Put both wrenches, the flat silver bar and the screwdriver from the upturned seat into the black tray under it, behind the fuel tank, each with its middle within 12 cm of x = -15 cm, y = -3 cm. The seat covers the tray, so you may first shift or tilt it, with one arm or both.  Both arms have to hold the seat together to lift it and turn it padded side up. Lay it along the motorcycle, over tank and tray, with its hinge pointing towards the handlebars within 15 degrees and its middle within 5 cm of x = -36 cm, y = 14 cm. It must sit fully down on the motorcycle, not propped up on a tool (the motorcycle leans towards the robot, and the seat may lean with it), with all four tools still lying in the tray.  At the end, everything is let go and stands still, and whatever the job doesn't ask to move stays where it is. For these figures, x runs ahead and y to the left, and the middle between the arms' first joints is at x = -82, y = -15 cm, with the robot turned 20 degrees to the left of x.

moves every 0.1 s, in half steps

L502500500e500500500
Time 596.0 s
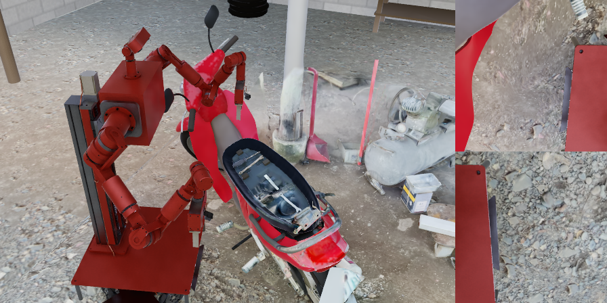C534 R477792549496600501490500400094e441762524 L522776750498600502490501401094e487751771

L510502489494498500500e502498500
L518502483490492501500e502496500
L528502480485486500500e504494499
L541500475479482499500e504494499
L550498471473478501500e506490499
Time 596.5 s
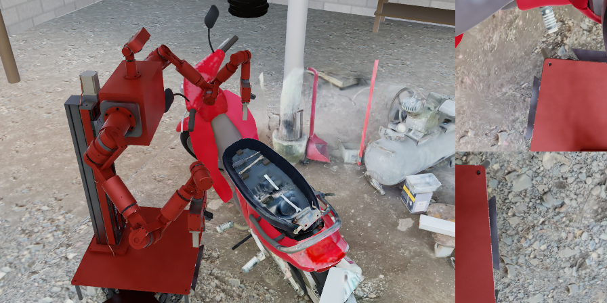C534 R477792549496600501490500401094e441762524 L530776746499599488503488401094e488749771

L560496468469474500500e506488500
L571492469467468498500e506488500
L581488471462464497500e508486500
L590482473456462499500e508484500
L595478478454460499500e510482499
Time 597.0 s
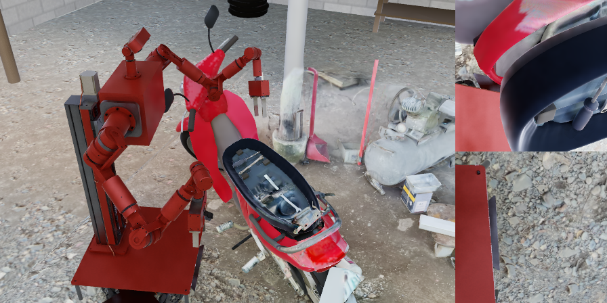C534 R477792549496600501490500401094e441762524 L552773740510589455535455418094e490745772

L607472483450454498500e510482498
L613468492446452499500e510482498
L616464501444450500500e510480498
L616464509443448502500e510480498
L616464518441446503500e510480498
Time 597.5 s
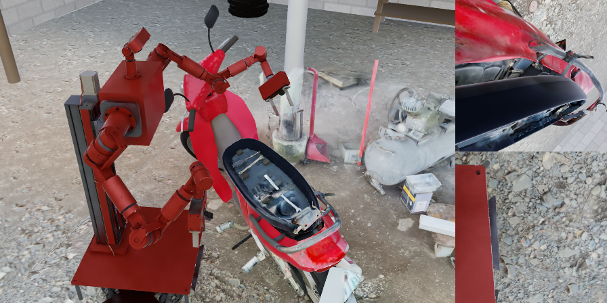C534 R477792549496600501490500401094e441762524 L582765742538558428563427475094e493740771

L614468524439446505500e509480496
L607476530440446507500e511478495
L601482532437448510500e511476495
L592492530438450514500e512474497
L581502525439452518500e511478493
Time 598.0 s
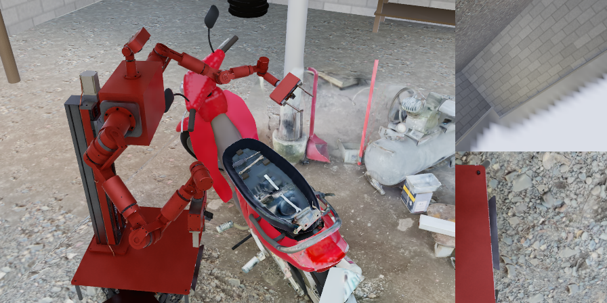C534 R477792549496600501490500401094e441762524 L609762751571521433564442549094e496734771

L571510513439456520500e511476493
L560518499441460521500e509476496
L550520487444466523500e509478494
L542522469447470526500e506480499
L531524453447476528500e506480499
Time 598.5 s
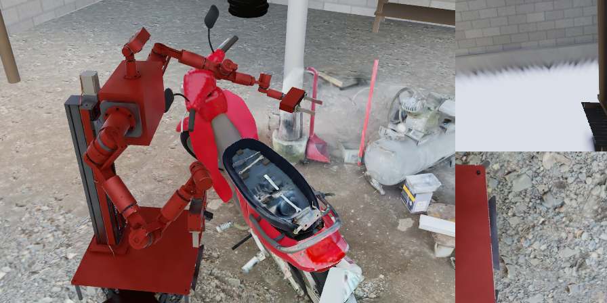C534 R477792549496600501490500401094e441762524 L622768747588508453548494588094e498727769

L522520441451480527500e506484490
L512516427457484526500e507478494
L504510418461490526500e505480497
L502502419465492524500e505482495
L499496422470494520500e505486495
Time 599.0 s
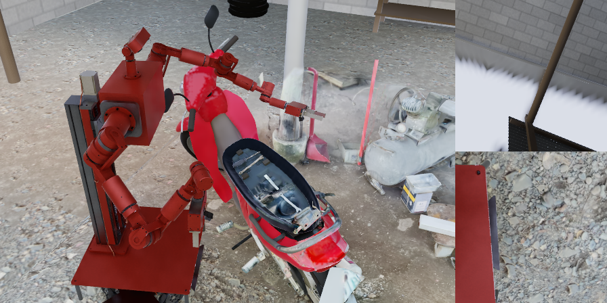C534 R477792549496600501490500401094e441762524 L624770727591512459534538586094e500722768

L492492428476498519500e503486497
L490490437479500516500e503488497
L493492448485500512500e503492495
L492496463490500509500e501496496
L495498479495500505500e501496498
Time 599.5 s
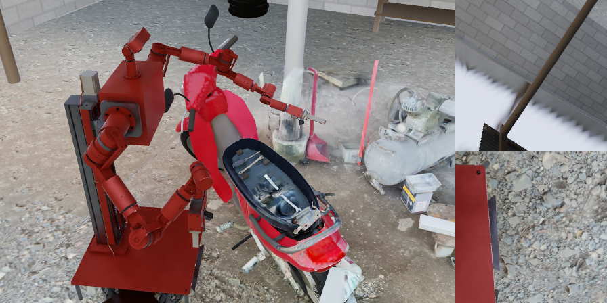C534 R477792549496600501490500401094e441762524 L622767712589516457528555579094e501720767

L498502492e500500498
hold
L500506502
L500506502
L500504500
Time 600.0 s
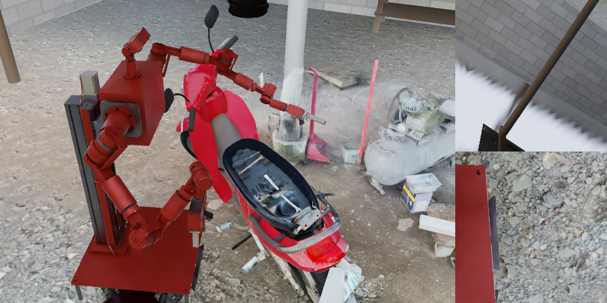C534 R477792549496600501490500401094e441762524 L622767712589516457528555579094e501719767

hold
L500504498e500500498
L498510490504500501500e500502494
L496516476509502504500e501504489
L493522465514502505500e500504485
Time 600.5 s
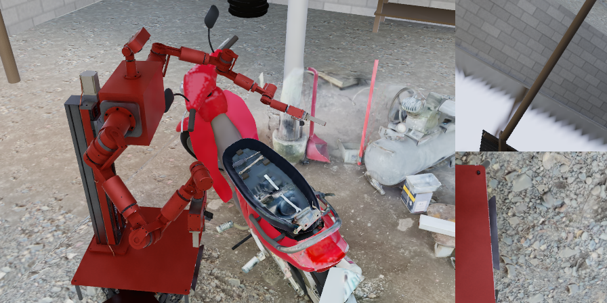C534 R477792549496600501490500401094e441762524 L622769710589520458527551582094e501720765

L489530455520502505500e501508479
L484532444520504507500e502508475
L480534439525506508500e501508473
L474536432531508509500e500510467
L469532427535510508500e499512465
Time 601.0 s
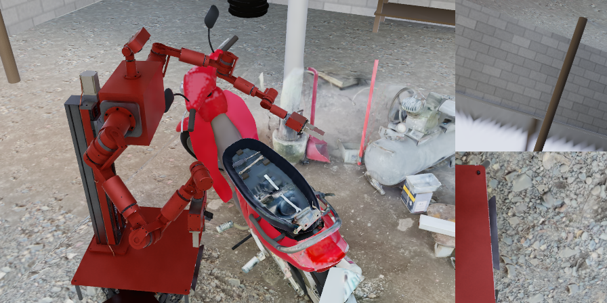C534 R477792549496600501490500401094e441762524 L617777694585536460529530591094e501722758

L465530428534510510500e499512463
L461524429535512508500e500508459
L456520433537516509500e497508457
L453514436540518510500e497510455
L450508441540518510500e494510454
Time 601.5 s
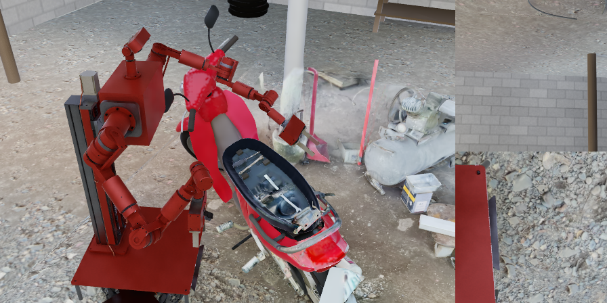C534 R477792549496600501490500401094e441762524 L606782676575556466541501591094e501724747

L447502447537518509500e494508454
L445496456536520511500e493506456
L444492467536522511500e493506456
L442490476535520514500e491504457
L440488484533520514500e490504455
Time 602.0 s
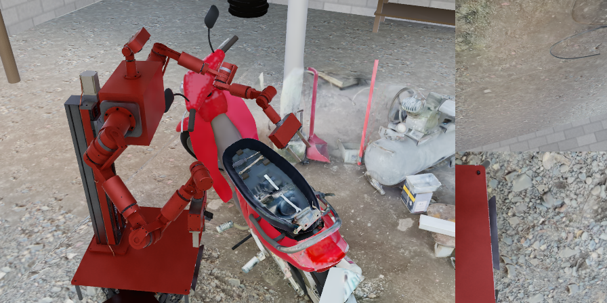C534 R477792549496600501490500401094e441762524 L591781666562574476559476577094e499726735

L439486489531520515500e490502459
L440488499527520518500e490500461
L441486503523520519500e489500466
L440486507521518519500e490500468
L443488511519516518500e491500471
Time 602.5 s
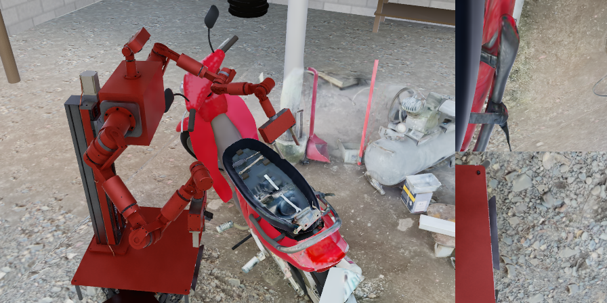C534 R477792549496600501490500401094e441762524 L575777667545588485576471558094e496726726

L445488512515516517500e492500475
L452490512512514515500e493500479
L459494510510510514500e493498479
L465494507507508513500e494498483
L472496505504506509500e495498489
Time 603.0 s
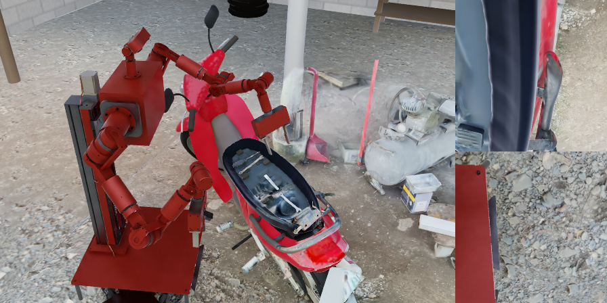C534 R477792549496600501490500401094e441762524 L564775670532594490585477547094e494726721

L485498504501504506500e499500494
L494500501e499500496
hold
hold
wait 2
R502502501500498500500e500500502
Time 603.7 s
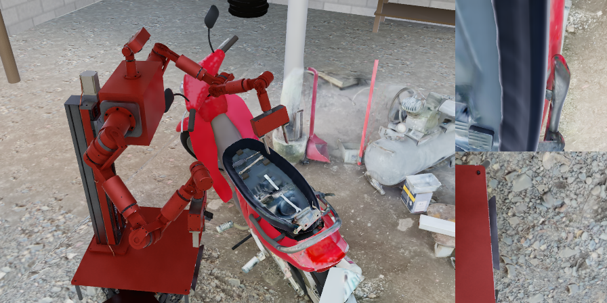C534 R477792549496600501490500400094e441762524 L563774670530595490586478546094e494726720

R508506506500492498500e501502504
R516512513499484494500e500506508
R523516519498478490500e499508513
R530520527495472489500e500510516
R536524534495464487500e501512520
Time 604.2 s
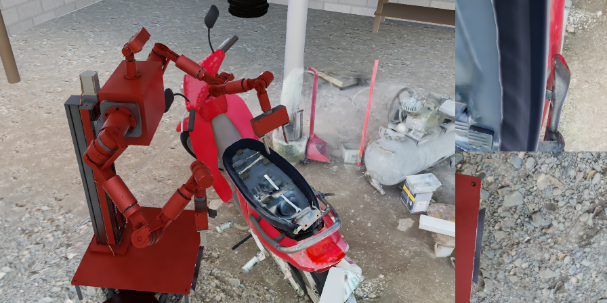C534 R483796554504600498510498401094e441764527 L563774670530595490586478546094e494726720

R541526539494458485500e500514523
R544528544492452484500e498516525
R546524550489448482500e499516527
R547522556487446481500e499516529
R549520562486442479500e497516530
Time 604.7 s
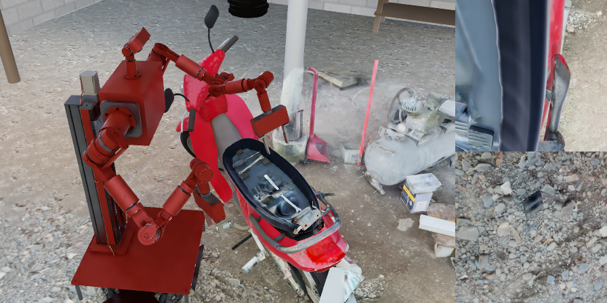C534 R496802567523597495555483418094e441768534 L563774670530595490586478546094e494726720

R548514566484440477500e493518531
R546510573481438476500e494518534
R543504580481438474500e494516533
R539498581481440474500e493514531
R534492584479440474500e494514533
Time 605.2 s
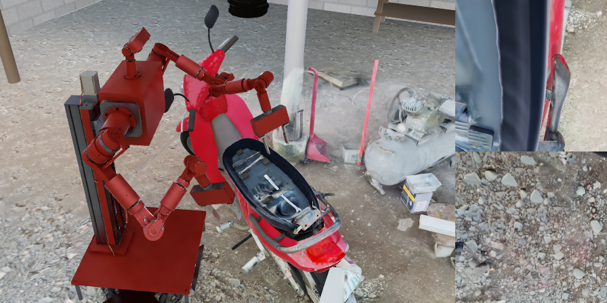C534 R508804587548588498583455466094e439772542 L563774670530595490586478546094e494726720

R531486587479442474500e494514533
R524482585479446474500e493512531
R517480582479450474500e492510527
R514478577481456474500e494510524
R509478568484462477500e493508522
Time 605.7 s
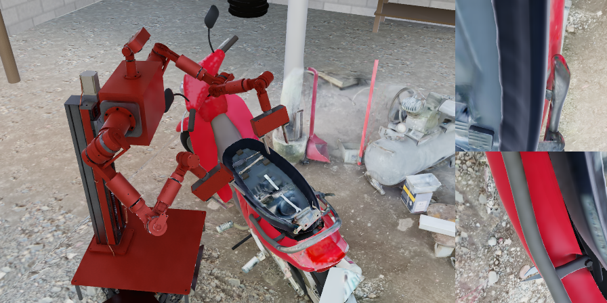C534 R514799608566575509573434516094e438775550 L563774670530595490586478546094e494726720

R503478561485466481500e495506520
R502482549488474485500e498504515
R501486535491482488500e497504511
R501492520494490493500e498502507
R500498506e500500502
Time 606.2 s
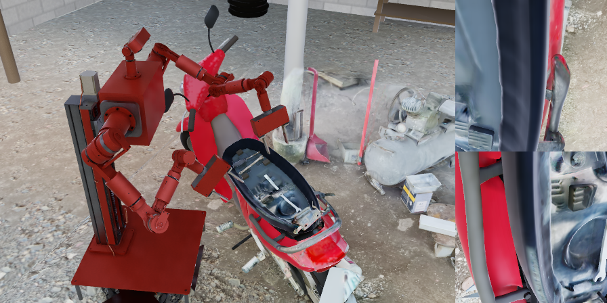C534 R514795618571568515561429535094e437776553 L563774670530595490586478546094e494726720

hold
hold
hold
hold
R509508502500502498488 L502508500500500500488
R519516501500502498488 L506516499500500500488
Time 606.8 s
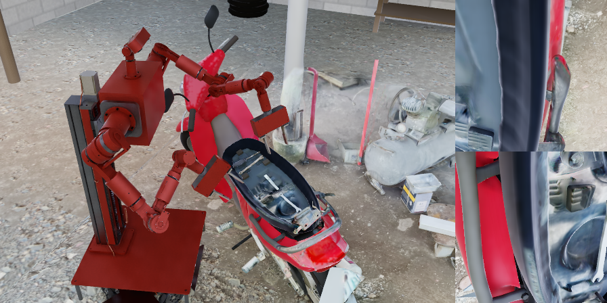C534 R515796619572568515560428535085e437776553 L563775670530595490586478546085e494726720

R521518501498502499495 L506518499500500500495
R519518503 L504516499
R519518503498502499500 L504518499
R519518501 L506518499
R521518503498504500500 L506518499
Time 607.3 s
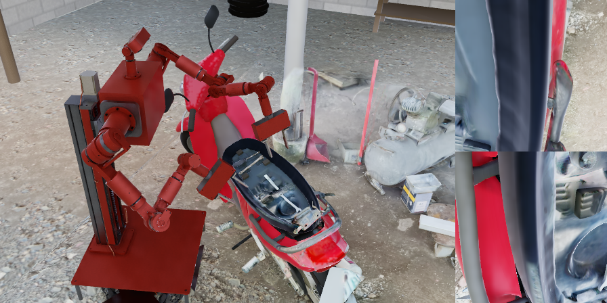C534 R520801619573568512561429535082e437776554 L565780669530595490586478546083e493727720

R519514501 L504514499
R517514504500502498500 L504516499
R519518503 L505518497
R519520503498502499500 L506518499
R521518501 L506518499
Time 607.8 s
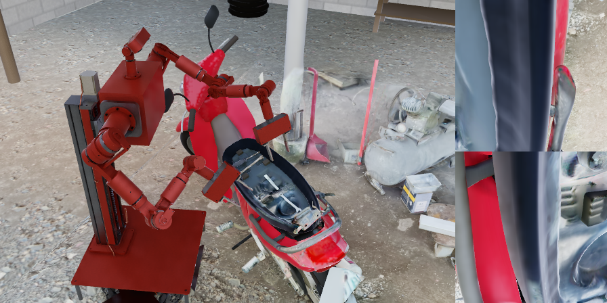C534 R526806620573567509561429535082e438776556 L566785669530595490586478546083e493727719

R519514501 L504516499
R517514502500502498500 L504514499
R515514502 L503514497
R513512503 L503512497
R509508502 L504508499
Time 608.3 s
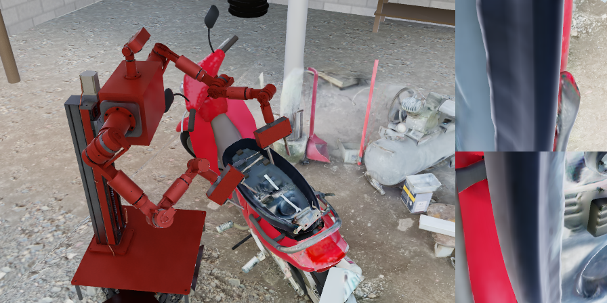C534 R530810620574567508561428534082e439776558 L567789669529595490586478546083e493727718

R509506502 L502506500
R511508501 L502508500
R511508501 L502508500
R508508500 L502508500
R506508500 L502508500
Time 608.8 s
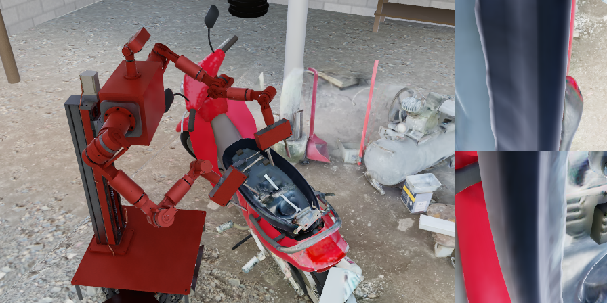C534 R532812620574567508561428534082e440775558 L567791668529595490586479546083e493727718

R506506500 L502506500
R506504500 L502504500
R506504500 L502504500
R505506503 L502504500
R504504501 L502504500
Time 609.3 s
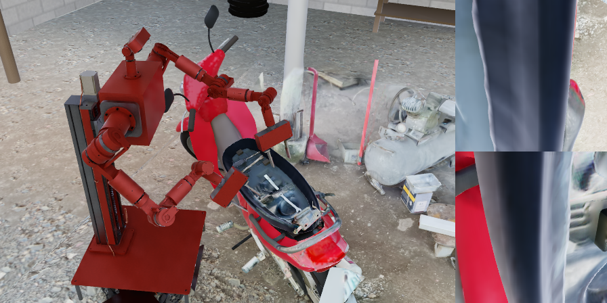C534 R534813620574567508561428534082e441775559 L568793668529595490586479546083e493726718

R504504501 L500504500
R504504501 L500504500
R504502501498502500500 L502504500
R504502501
R502502501 L500502500
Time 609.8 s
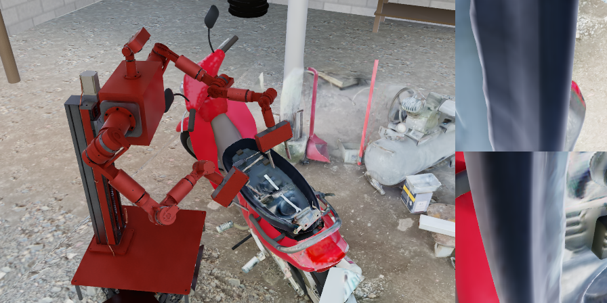C534 R535814621574567508561428534082e441775560 L568794668529595490586479546083e493726717

R502504500 L500504500
R504504499 L500504500
R504504501 L502502500
R504502501 L502502500
R504502501 L502504500
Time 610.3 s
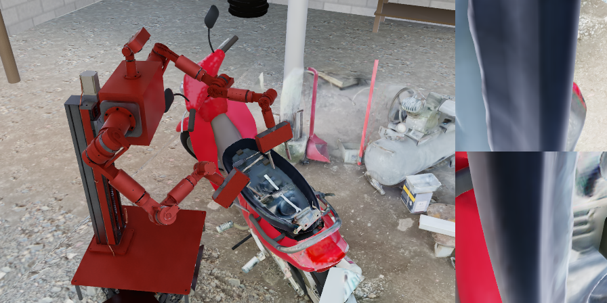C534 R536815620574567507561429534082e442775560 L568794668529595490586479546083e493725717

R502502501
hold
R500502500500500500460 L500500500500500500460
R500500500500500500460 L500500500500500500460
R500500500500500500460 L500500500500500500460
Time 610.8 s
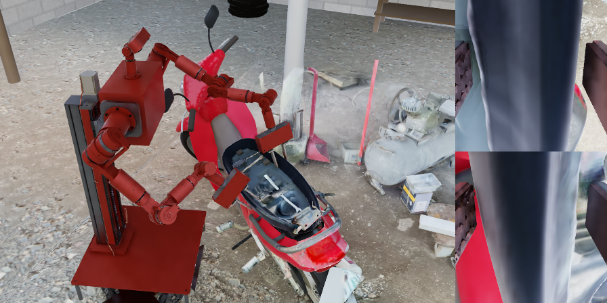C534 R536816620574567507561429535045e442775560 L568795668529595490586479546043e493725717

R500500500500500500460 L500500500500500500460
R500498502500498500460 L500500500500500500463
R500500500500498500460 L500500500500500500463
R502500500500500500460 L500502500500500500463
hold
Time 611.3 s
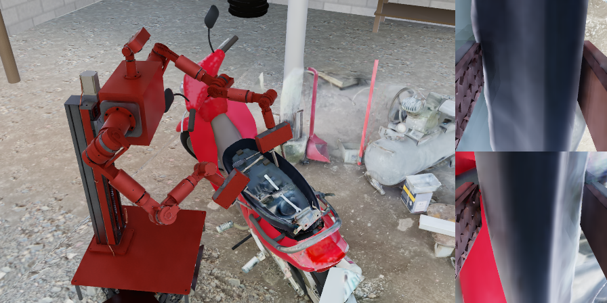C534 R535816620573567507562429535043e442775560 L568795668529595490586479546038e493726717

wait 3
R500490506 L500492508
R501480512500498498490 L500484516
R502474516498498499490 L499482519499498502490
R504472515 L501480518
R504472515498498500490 L500480516
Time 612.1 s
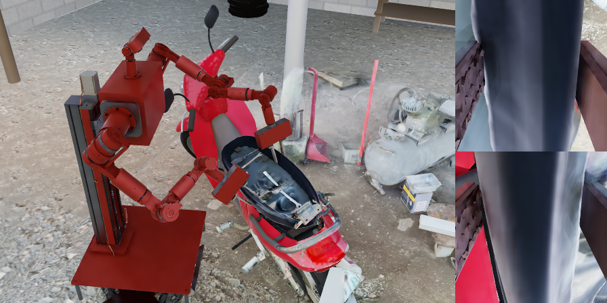C534 R535812623573568506562431537043e444773563 L567792672527596490586481547037e493728721

R503478512 L501484512
R502484514 L500490516498498500490
R501484520500498498490 L498490523
R500484525498496500490 L496490526499498502490
R500484523 L496492526
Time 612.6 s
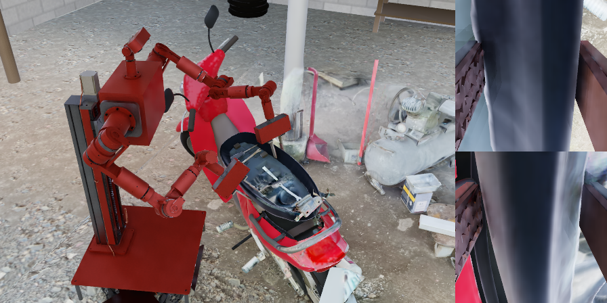C534 R535808628572569507562432539042e447772566 L566789678526596489586483549037e494732725

R502482524500498498490 L494492526
R502484524498498499490 L496490526500498500490
R500484523 L496490526
R498488523500496500490 L494494526498498500490
R498492523 L492500525499498502490
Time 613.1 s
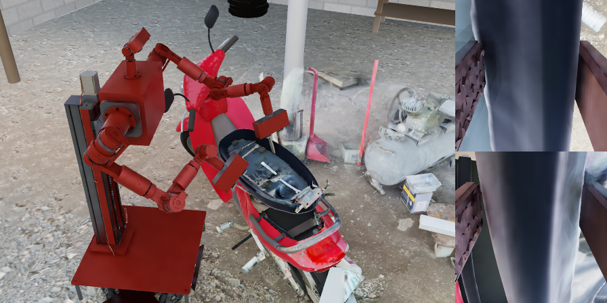C534 R534805634572569507561433542042e449770571 L565787685525596489584484551036e494736730

R498494523500498500490 L492500525500498502490
R498494525500498500490 L494498526500498500490
R498494525500498498490 L492500527499498502490
R498494523500498498490 L492500527
R498492523500496500490 L492500527500498500490
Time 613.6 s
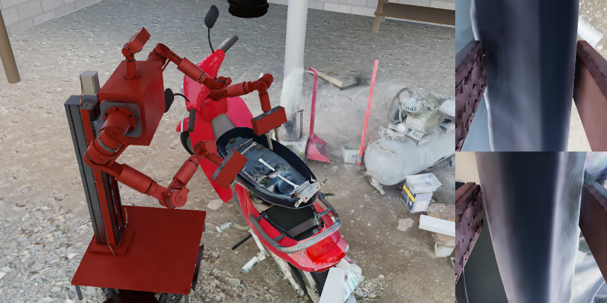C534 R533805640571570508560433544042e449769576 L562787692524597489583485553035e494740736

R499494519 L495500520
R497496519 L493500520500498502490
R495496522500498500490 L489500523
R496494524e509492510 L489502523499498502490
R496494524500498500490 L490502525
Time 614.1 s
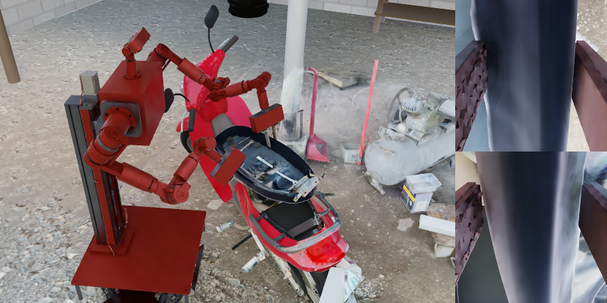C534 R532804646571570509559434546042e451767579 L560788698523597490582486555034e493743740

R496496524500496500490 L490502525500498502490
R494496524 L488502524
R494496524 L488502526500498502490
R497496519502498500490 L492502518
R496498517502496500490 L492502518500498500490
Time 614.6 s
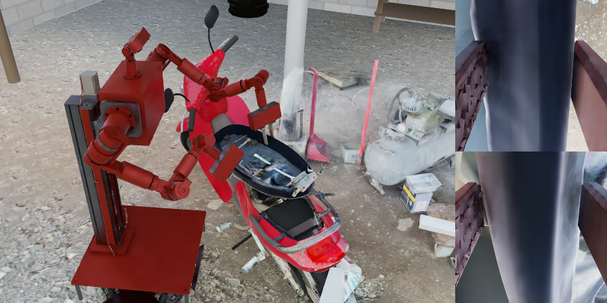C534 R530804651570571511558435548041e451766583 L557789705521597491581487558034e492746745

R495500520 L489504521
R494500524500498500490 L486506524499498502490
R493500522500496500490 L488506524
R495498522 L487506522500498502490
R495500522500498498490 L487506522
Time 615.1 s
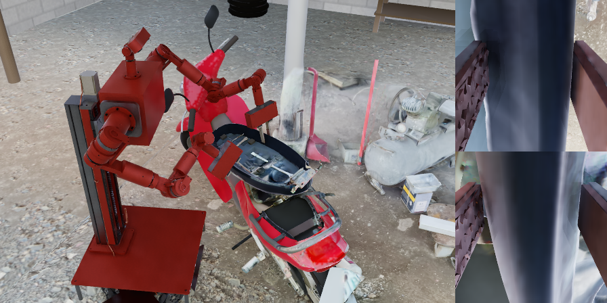C534 R528805656569571512557435550041e450766586 L554790711520598492579489560033e490749749

R494500524500496498490 L488506524498498500490
R496508516 L490514517
R498518509 L492522508500500502490
R498522507 L493524504
R498522507502498501490 L493524504500500502490
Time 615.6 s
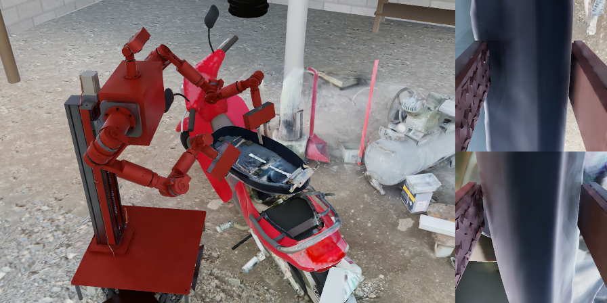C534 R527809659569571513556436552041e449766588 L552795715519598492578490562032e487753752

R498524507e479512505 L491526506
R499512502e479512507 L495516503
R500500502502500500535 L498504500500502500521
R500498502502500500535 L500500498500502500521
R500498502500500500527 L500500498500500500515
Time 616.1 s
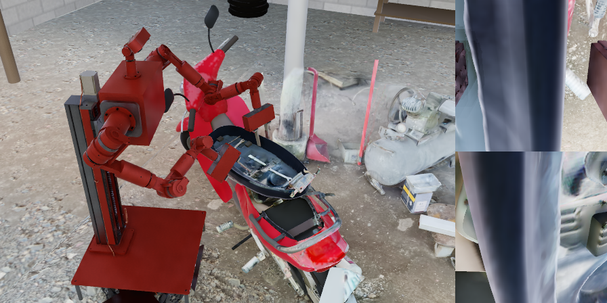C534 R527810661570570515555434552071e446768588 L551797715520598492578489561052e486754753

R500502500500500500507
hold
hold
hold
R491492496 L502502500
